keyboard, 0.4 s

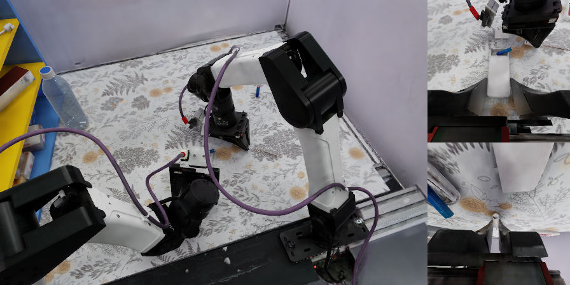R 80 688 475, 20 98 -7, 33 0 94, 12. L -42 678 367, 10 36 93, 99 0 -10, 54. Camera 702, 0 82 57, 100 0 0

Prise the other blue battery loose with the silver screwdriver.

R> a1 x12 L> x15
